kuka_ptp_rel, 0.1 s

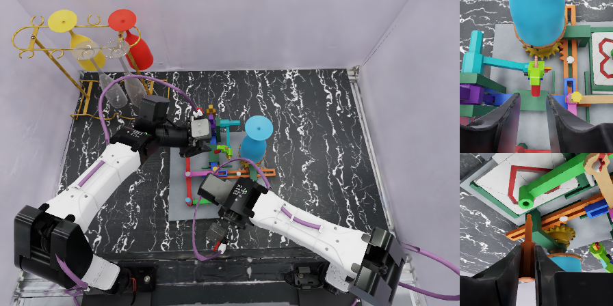R joints 58 99 79 -68 7 -89, 218 -60 125, 13 -3 -99, 54 84 4, 15. L joints -21 101 76 -22 52 47, 367 42 173, 11 -88 -46, -99 -8 -9, 28. Camera 73 -3 839, 37 -2 -93, -2 -100 1

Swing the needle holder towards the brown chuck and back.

R: PTP_REL {A1 -0.10, A2 0.14, A3 0.14, A4 -0.10, A5 -0.15, A6 -0.09}
R: GRIP(0.0)
